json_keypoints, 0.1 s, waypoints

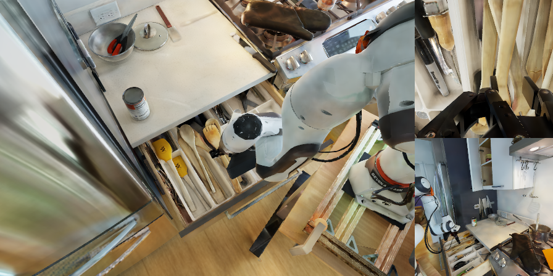R 447 200 -30, 23 -9 -97, 40 92 0, 36. Camera 247 537 880, 28 -34 -90, -77 -63 0
{"arm": {"points": [419.6, 210.9, 86.4, 436.2, 174.1, -30.0, 458.2, 225.2, -29.7]}}

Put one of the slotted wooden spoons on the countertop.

{"arm": {"points": [428.4, 207.3, 60.1, 446.4, 170.3, -56.0, 467.6, 221.8, -55.7]}}
